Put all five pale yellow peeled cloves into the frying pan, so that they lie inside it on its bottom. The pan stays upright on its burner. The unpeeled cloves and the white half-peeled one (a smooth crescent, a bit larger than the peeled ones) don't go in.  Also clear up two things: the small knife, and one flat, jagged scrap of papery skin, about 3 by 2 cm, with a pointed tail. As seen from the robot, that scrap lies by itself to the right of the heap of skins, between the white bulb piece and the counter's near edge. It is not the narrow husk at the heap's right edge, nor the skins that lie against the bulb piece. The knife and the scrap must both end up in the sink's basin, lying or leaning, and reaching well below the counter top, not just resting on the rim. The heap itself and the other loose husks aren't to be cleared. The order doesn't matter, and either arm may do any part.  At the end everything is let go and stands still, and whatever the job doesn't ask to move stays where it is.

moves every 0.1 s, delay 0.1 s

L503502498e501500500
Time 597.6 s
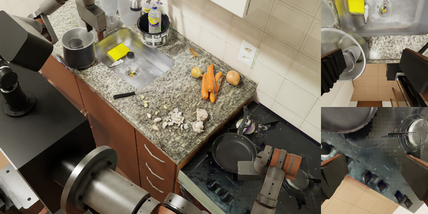C553 R594772373519596519598483490072e569747298 L432744531499600502570501428072e375722528

R499500502 L512509494502502499500e503501499
R499500502 L523517487504505499500e507503498
L531525478504507498500e511504496
L536530469504510497500e512505495
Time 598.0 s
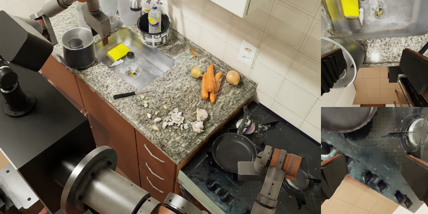C553 R594772373519596519598483490072e569747297 L439749527501600505565503424072e377722527

L537535461504512497500e514506494
L536537453504513496500e515507492
L533537447503515495500e515508491
L527536444501516495500e514508491
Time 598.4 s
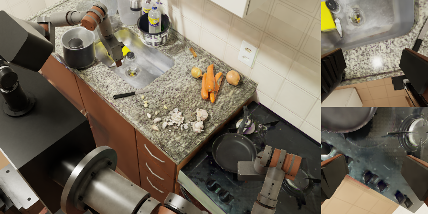C553 R594772373519596519598483490072e569747297 L456764508509599510549504413072e383725524

L520532445500515495500e512507491
L514526451500513496500e510506492
L508519462499509497500e508505494
L504511477499505498500e503503497
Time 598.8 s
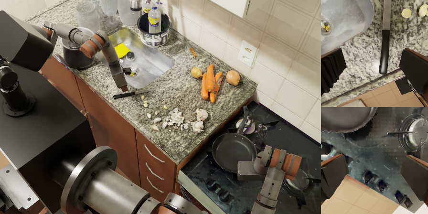C553 R594772373519596519598483490072e569747297 L464777485518598506529501404072e388728521

L501504493e501501499
hold
hold
hold
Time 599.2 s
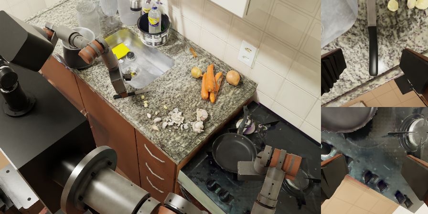C553 R594772373519596519598483490072e569747297 L465779481519598505525500403072e390728520

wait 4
L505502501500501500466
L510504502500502500466
L511504502500502500487e503516485
L511504502500502500500e503521481
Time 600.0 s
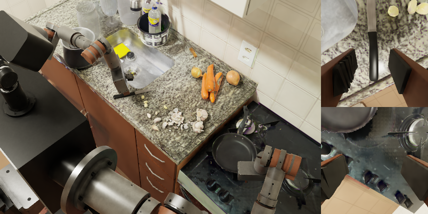C553 R594772373519596519598483490072e569747297 L468780482520598505524500403041e391729519

L511506500499502500500
L511506501500502500500
L509508502500502500500e502515485
L508510501e500519482
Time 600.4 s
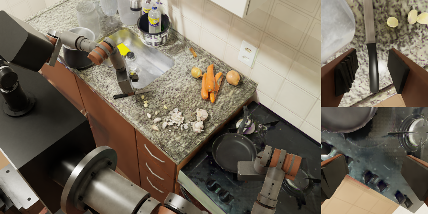C553 R594772373519596519598483490072e569747297 L472782483520598505521500402039e392734514

L505512499
L502511500500501500500
L500507500e497511489
L500505500e497513487
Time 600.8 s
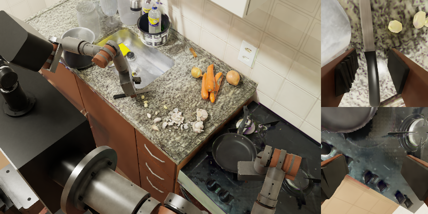C553 R594772373519596519598483490072e569747297 L474787483520598504520500402039e392739509

L501507498
L500506500
L499504500
L500502500500500500472e498506494
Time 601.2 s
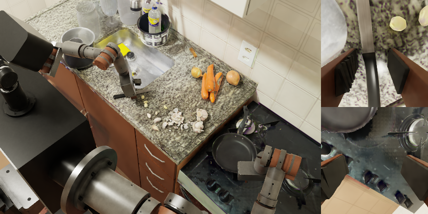C553 R594772373519596519598483490072e569747297 L474789483520598504520500402039e391742506

L500501500500500500472e499505494
L500500499500500500492
L500500500500500500494
L500500500500500500494
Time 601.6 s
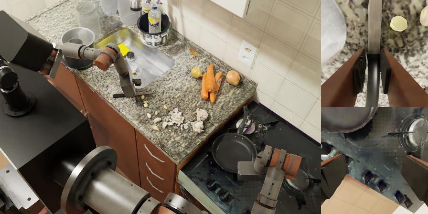C553 R594772373519596519598483490072e569747297 L475789483520598504520500402017e391743505

L500500500500500500494
L500496500500500500504
L500491500
L500489500
L501489500
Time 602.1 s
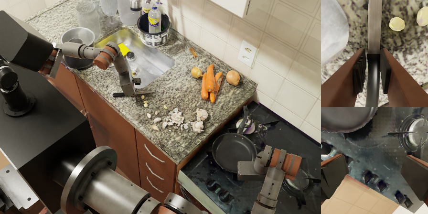C553 R594772373519596519598483490072e569747297 L474787483520598504519500402017e392743505

L501490500e503502495
L501490500e503503495
L501490499
L500490499
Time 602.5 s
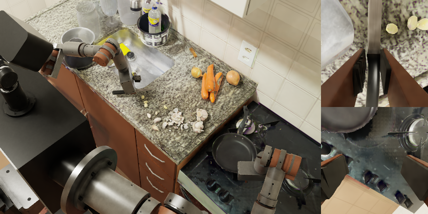C553 R594772373519596519598483490072e569747297 L474783483520598504520500402017e393742504

L500494499
hold
hold
hold
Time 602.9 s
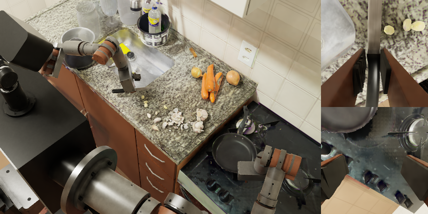C553 R594772373519596519598483490072e569747297 L474781483520598504519500402017e394741505

L502501504500502500500e500495506
L506504515501507501500e500481521
L508506532502510503500e500463538
L508504551501510504500e498447548
L505499568501506503500e492437550
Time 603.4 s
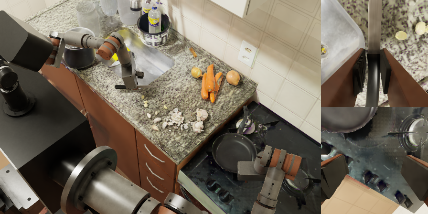C553 R594772373519596519598483490072e569747297 L477783491518598502508500400017e394730515

L502491580501501500500e486434545
L499483581500498498500e482438537
L497480570500495497500e483450526
L498485546501496497500e488469514
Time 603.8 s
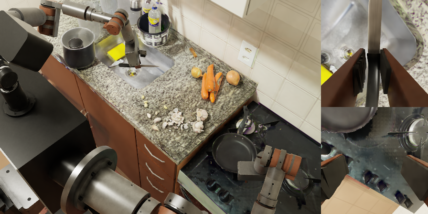C553 R594772373519596519598483490072e569747297 L478779523519598501506499400017e389706532

L498493519e495488505
L499499504
hold
hold
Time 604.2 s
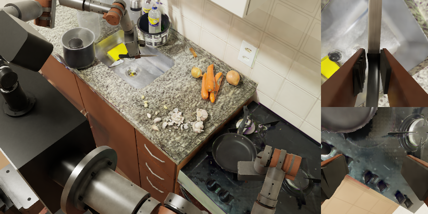C553 R594772373519596519598483490072e569747297 L478776531521598502509500400017e386700535

hold
L503523501e504512495
L507576502499499500500e510539483
L499615499e511558472
L489596494500500502500e505548475
L492541494e502520489
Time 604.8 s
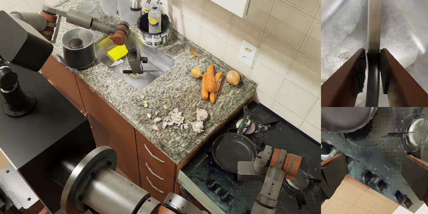C553 R594772373519596519598483490072e569747297 L479809532521598502510500400017e389714529

L499507498
hold
hold
hold
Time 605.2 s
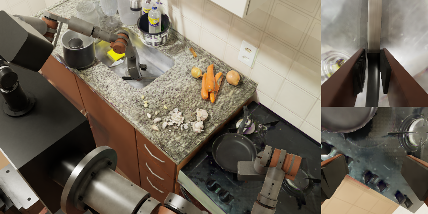C553 R594772373519596519598483490072e569747297 L478815531520598502510500400017e390719526

L500503500
L500505500
L500504500e496515492
L500504500e495519490
L500505498
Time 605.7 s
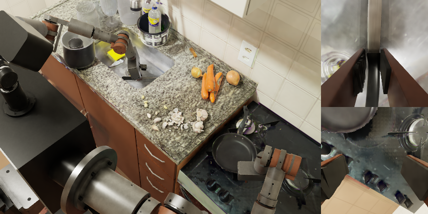C553 R594772373519596519598483490072e569747297 L478816531520598502509500400017e389722524

L500504498
L500503500500500500514e497514491
L500503500500500500510e497516489
L500497499499500499528
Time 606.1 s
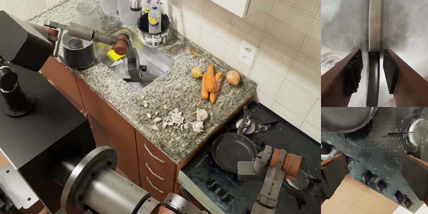C553 R594772373519596519598483490072e569747297 L478818531520598502509500400027e389726522

L500489499500500500527
L500493500500500500508
Le499504498
Le499504497
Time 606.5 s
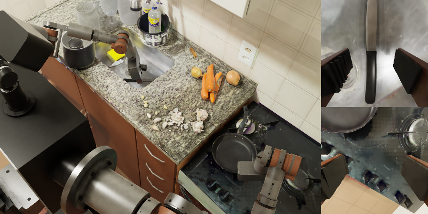C553 R594772373519596519598483490072e569747297 L478815531521598502509500400055e388727521

hold
hold
L505485500e502492505
L515451497500500498500e506472517
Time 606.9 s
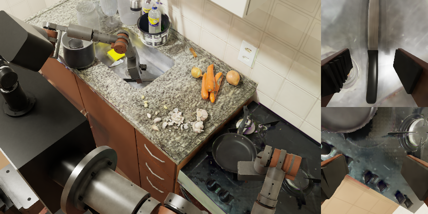C553 R594772373519596519598483490072e569747297 L478814531521598501509499400055e388725522

L520419493e507450528
L510409490e506439529
L498421489501500501500e501443524
L494450493e499461514
